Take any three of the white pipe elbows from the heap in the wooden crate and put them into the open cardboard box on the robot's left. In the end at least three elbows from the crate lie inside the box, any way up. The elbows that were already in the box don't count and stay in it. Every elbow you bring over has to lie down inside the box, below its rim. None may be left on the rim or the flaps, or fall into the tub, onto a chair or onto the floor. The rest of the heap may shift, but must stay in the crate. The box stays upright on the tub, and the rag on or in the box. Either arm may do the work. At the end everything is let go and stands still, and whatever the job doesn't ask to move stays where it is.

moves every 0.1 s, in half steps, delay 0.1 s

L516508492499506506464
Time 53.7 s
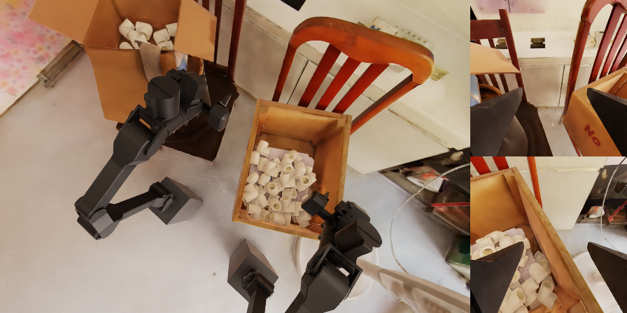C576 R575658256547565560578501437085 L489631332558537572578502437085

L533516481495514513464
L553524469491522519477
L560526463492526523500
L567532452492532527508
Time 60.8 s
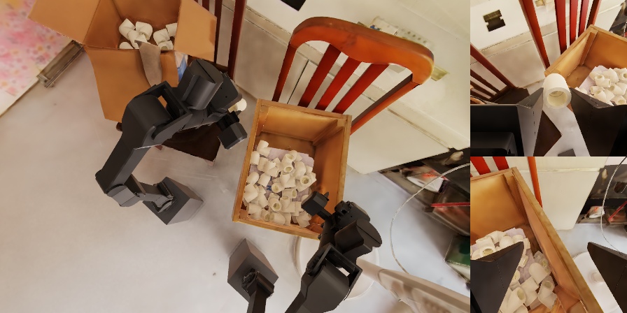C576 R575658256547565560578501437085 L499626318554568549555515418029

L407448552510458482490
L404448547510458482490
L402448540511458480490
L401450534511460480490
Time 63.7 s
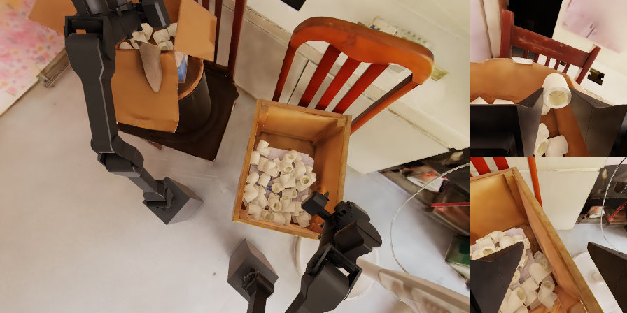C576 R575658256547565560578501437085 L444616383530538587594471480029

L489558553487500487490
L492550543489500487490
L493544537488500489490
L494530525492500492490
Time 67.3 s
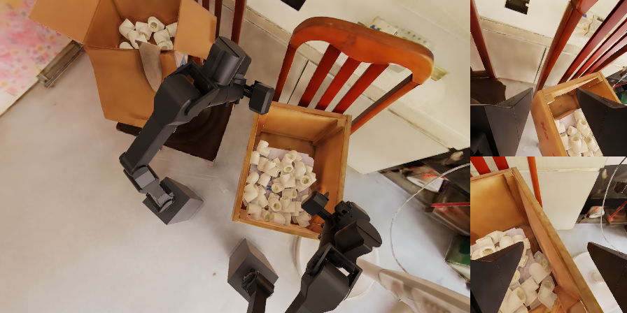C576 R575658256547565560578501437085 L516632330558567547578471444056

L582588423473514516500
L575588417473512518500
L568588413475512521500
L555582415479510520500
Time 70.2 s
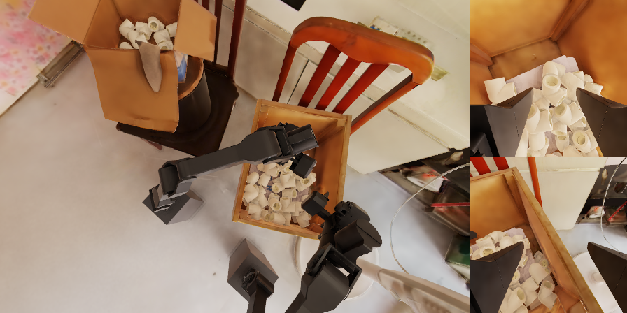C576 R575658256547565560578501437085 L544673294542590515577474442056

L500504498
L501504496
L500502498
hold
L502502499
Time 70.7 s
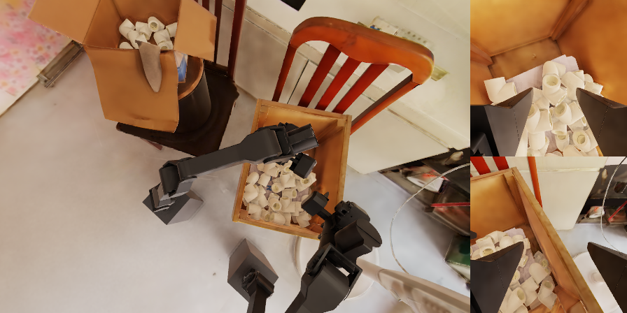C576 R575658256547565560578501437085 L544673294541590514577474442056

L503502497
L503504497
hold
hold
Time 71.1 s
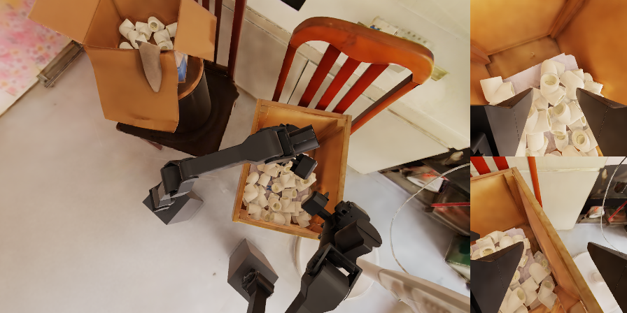C576 R575658256547565560578501437085 L545674294541590513577474441056

hold
R501492486500504500500 L499496498506494501495
R503486472500508500500 L498496493509488506495
R507470446500516500500 L499492487513482507500
R507460428500520500500 L497492485514478510500
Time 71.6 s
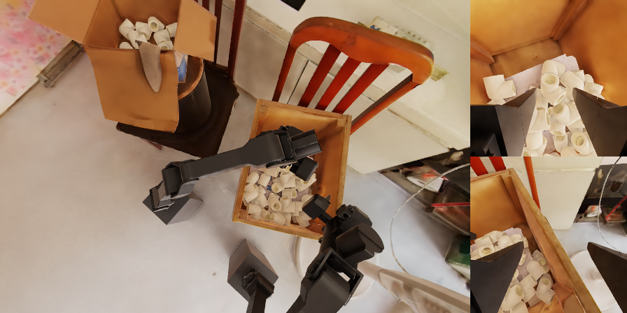C576 R575656252549565558576501435085 L545673293538590519580478444049

R508454416500522500500 L497494487517476508500
R507454417500522500500 L497496487517478506500
R505466437500518500500 L498496489516482502500
R502476457500512500500 L498494491512486501500
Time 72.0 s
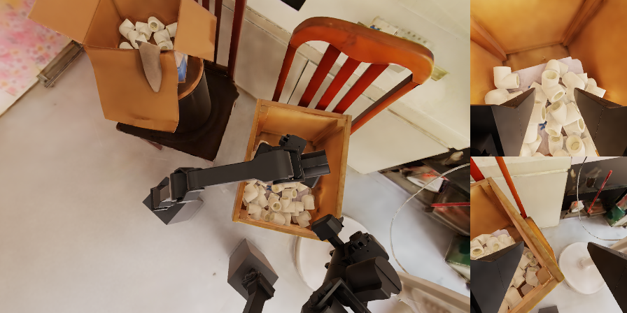C576 R577647237558565549564501424085 L544671290530589534588488454050

R501488480 L499498496506492501500
R502496492
hold
hold
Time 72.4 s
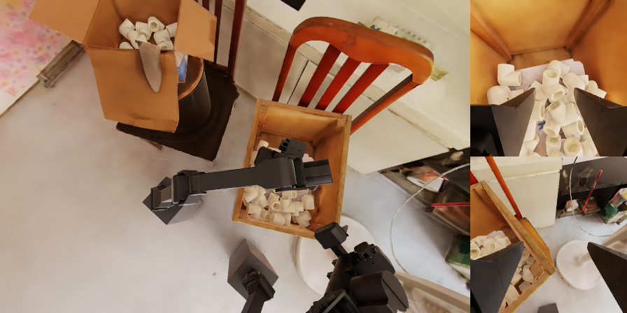C576 R578645233560565547561501421085 L544671289528588539590490459051

hold
L504516507501500502500
L509532514501502506500
L514546520501502506500
L515552522
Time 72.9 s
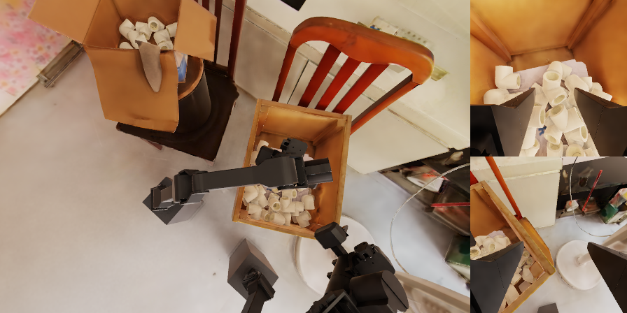C576 R578645233560565547562501421085 L545675291526588540590492458051

L513546522
L510542517
L507528512
L504520507
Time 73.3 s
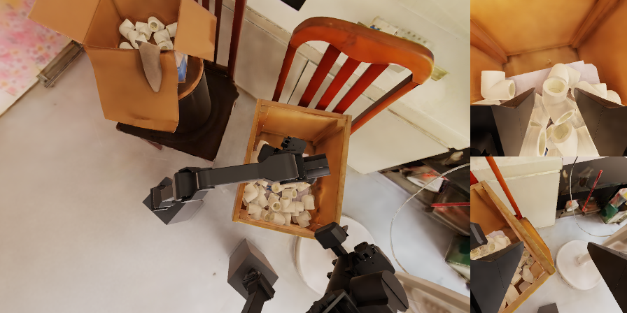C576 R578645233560565547562501421085 L547684295525588540591493458051

L501510502500500502460
L502504500500500502460
L500498500500500500464
L500502500500500500471
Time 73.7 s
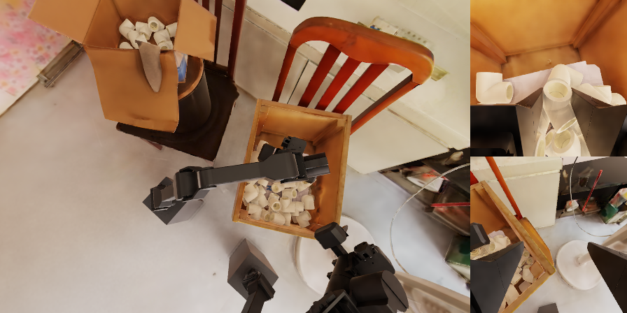C576 R578645233560565547562501421085 L548685295525588540591494458030

L500502500500500500471
L500500500500500500471
L496480493
L491460486
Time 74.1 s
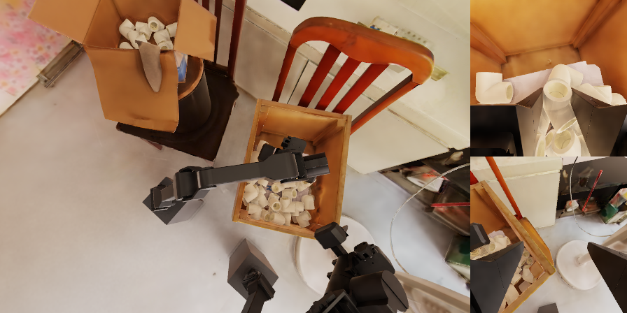C576 R578645233560565547562501421085 L548685295525588540591494458030

L487434478501500494490
L483418475502500490490
L483418477503500486490
L484426480504500484490
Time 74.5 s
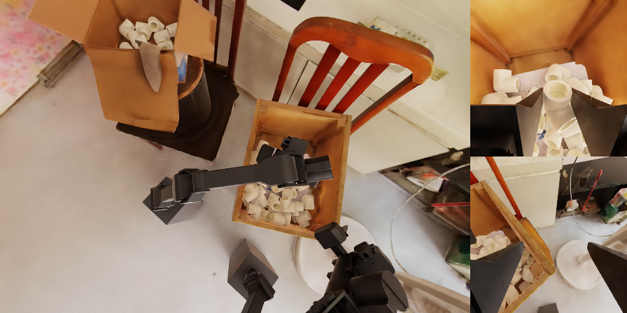C576 R578645233560565547562501421085 L545672291529587540590490457030

L492460490502500490490
L499486498
hold
hold
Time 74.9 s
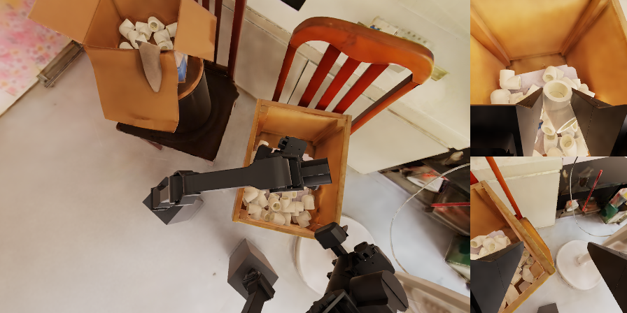C576 R578645233560565547562501421085 L544665289534585541589486457030

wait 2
L491484520503500497490
L480468540505500495490
L466448564508500494490
L458436574511500490490
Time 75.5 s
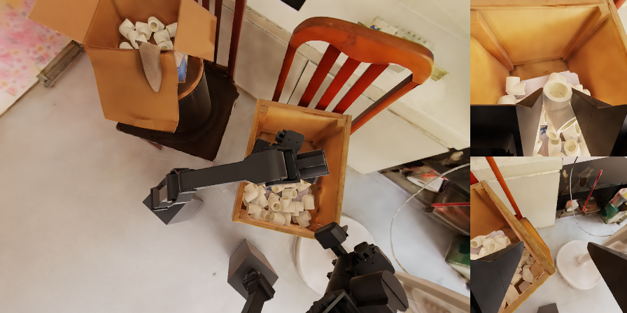C576 R578645233560565547562501421085 L542661295535583543589485457030

L443428583515500489490
L432422587519498490490
L422420584518498492490
L417422581518498492490
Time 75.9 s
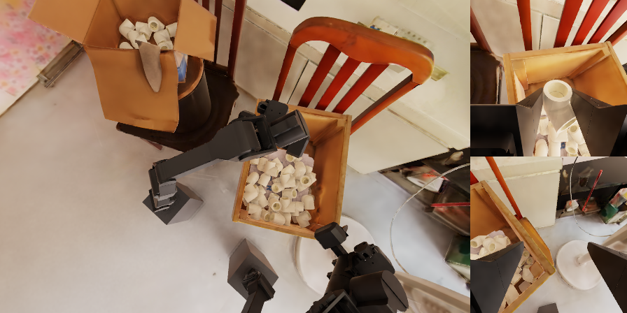C576 R578645233560565547562501421085 L530646312540576552588483456030

L409424573520496493490
L404426566520494494490
L396428557519494496490
L391428550521494497490
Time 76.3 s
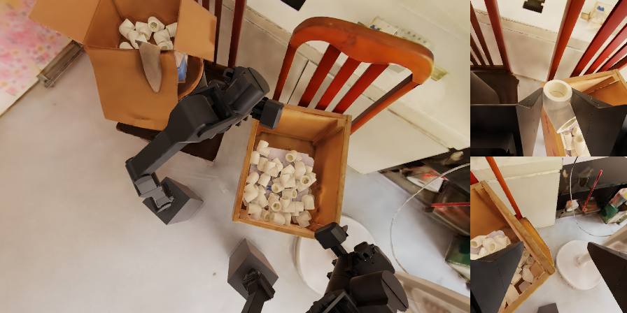C576 R578645233560565547562501421085 L511631326541567562589485457030

L384432540521492499490
L381436533521490499490
L378440520522490501490
L378442512522490501490
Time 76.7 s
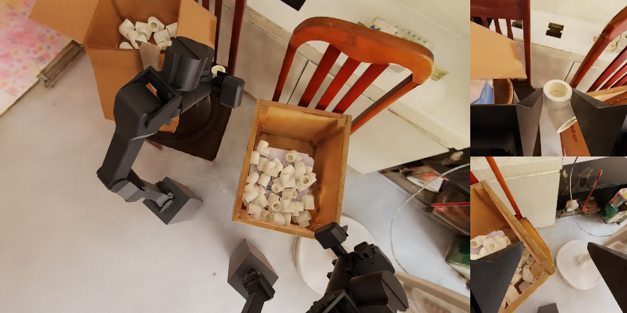C576 R578645233560565547562501421085 L487617335538557573591490460030

L389448500520490503490
L397456492518490502490
L415464486516490504490
L426470484514490503490
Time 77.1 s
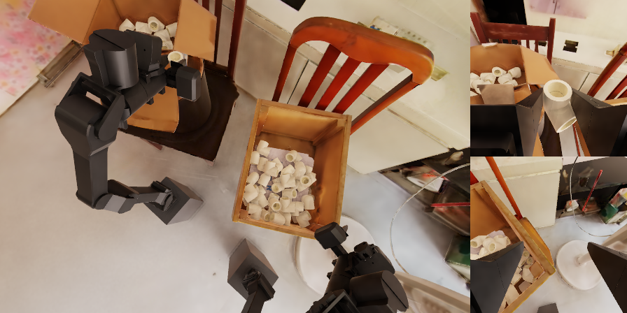C576 R578645233560565547562501421085 L465607335532547582594496466030

L448478486510494502490
L456484485507494504490
L480490491505496503490
L493496496
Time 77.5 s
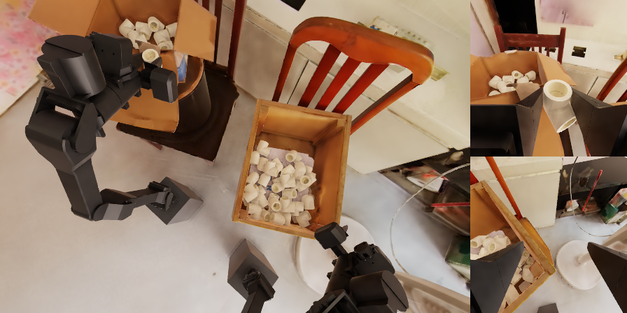C576 R578645233560565547562501421085 L455603332527542587595500470030

hold
hold
hold
hold
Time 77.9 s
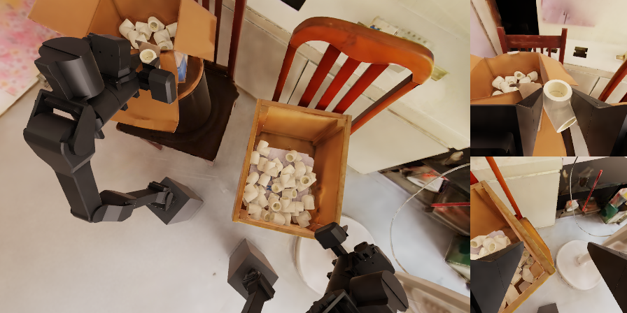C576 R578645233560565547562501421085 L454603332526542587596501471030

L506496528499500494490
L509492558501496488490
L512494589502494482490
L512494606505494479490
L504500612503494478490
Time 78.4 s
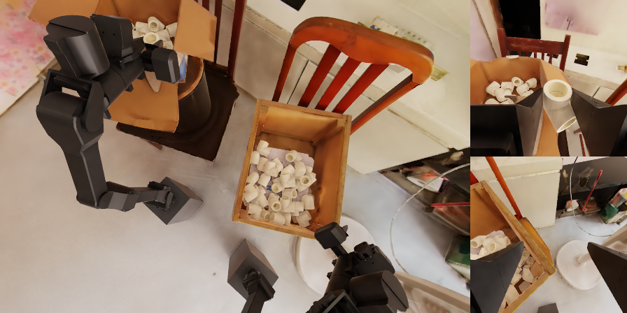C576 R578645233560565547562501421085 L456602345527538588596493474030

L499508609503496480490
L485520605498494481490
L474528607498494481490
L465538603494494482490
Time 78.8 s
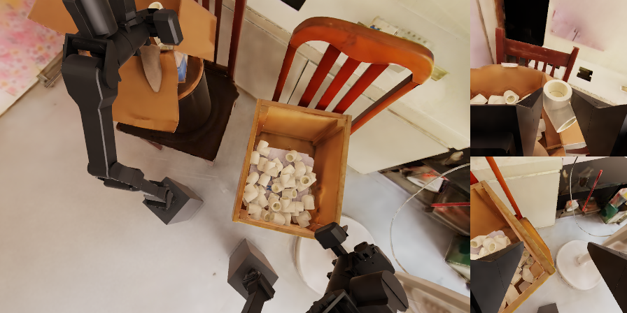C576 R578645233560565547562501421085 L454605367528533590595479478030

L465544596494496482490
L467552585490496481490
L470558581488494483490
L477562571486494482490
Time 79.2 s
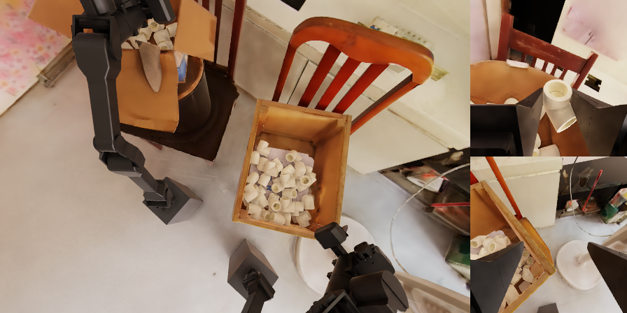C576 R578645233560565547562501421085 L447615386529535589593466483030

L481562563486496482490
L484558552487496485490
L488550542489496487490
L491536529492498492490
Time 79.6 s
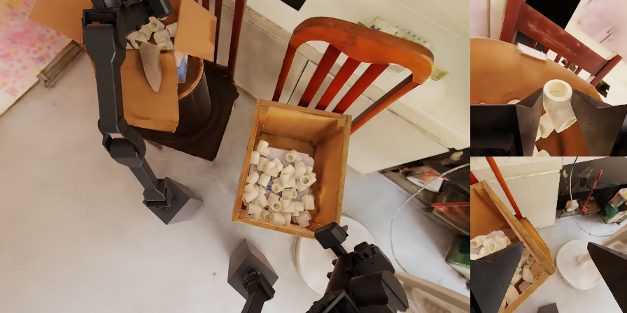C576 R578645233560565547562501421085 L443627397530540587589454491030

L495524521495498495490
L497512512499500498529
L497506505499500498528
L498502501498500500527
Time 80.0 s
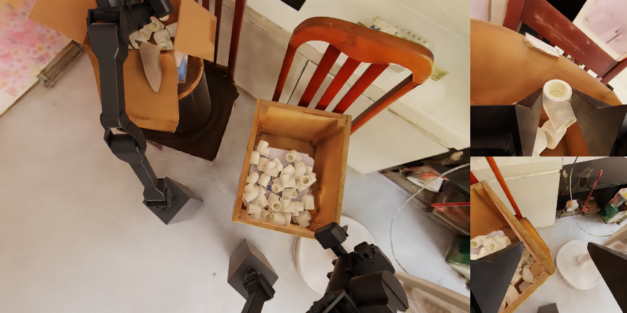C576 R578645233560565547562501421085 L442632401530542586587451493041

L498500501500500500507
hold
hold
hold
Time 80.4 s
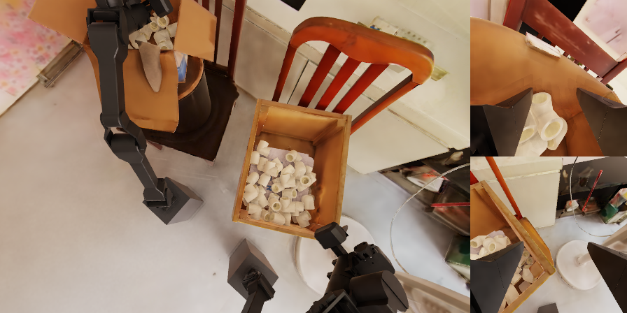C576 R578645233560565547562501421085 L442632401531542585587451493057

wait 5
L511486490505504503500
L523470483510506509500
L533454473516510512500
L537444468518512512500
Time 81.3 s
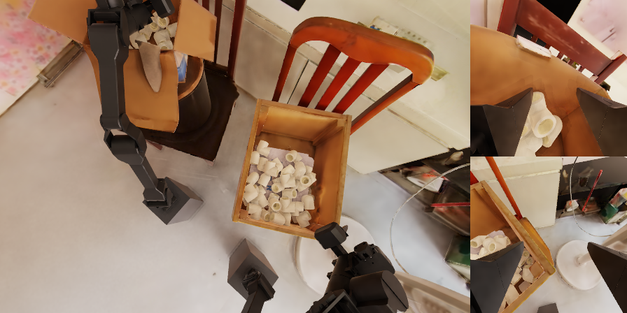C576 R578645233560565547562501421085 L445628399532539586588454488057

L542444463519514515500
L545442459521516517500
L561446451520518519500
L571450445520520521500
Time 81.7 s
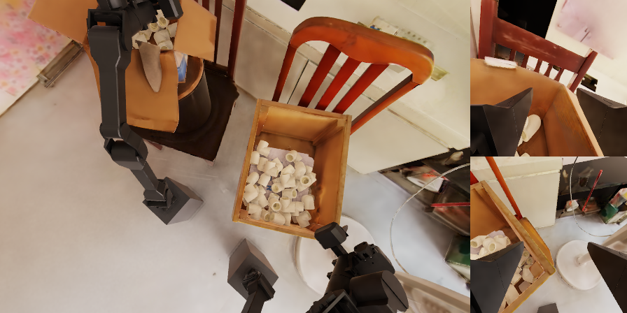C576 R578645233560565547562501421085 L454617392538532587590466473057

L585466438515522522496
L593482438510524525500
L597498437508526527500
L600506433506526526500
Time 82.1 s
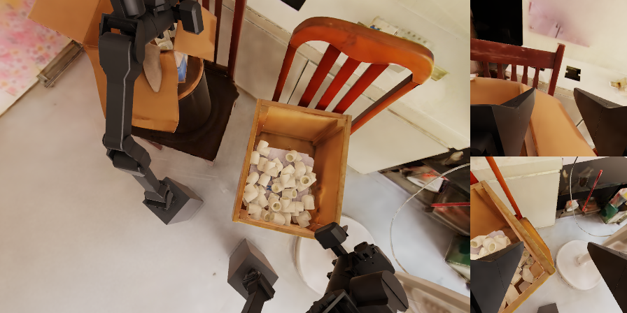C576 R578645233560565547562501421085 L472611380547530583588484456051

L598516433502526525500
L596522433500528525500
L593528430500528525500
L594532426500528525500
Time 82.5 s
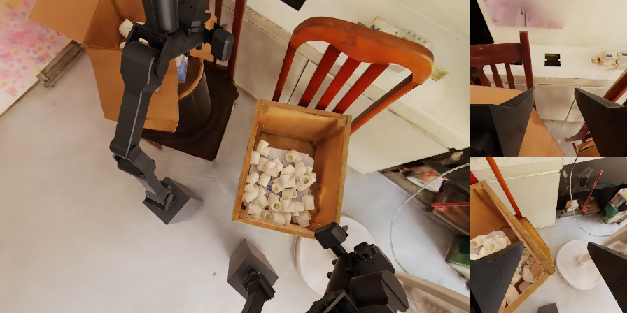C576 R578645233560565547562501421085 L492615366557538573579499439052

L596542418498532526500
L598546408498534526500
L595554405497536528500
L591556403497536528500
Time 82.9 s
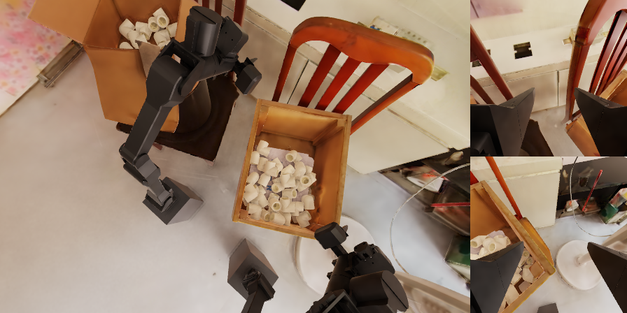C576 R578645233560565547562501421085 L512623348564550558562511422052

L580556406498534526500
L574554407497534522500
L572556404499536522500
L571562400498538524500
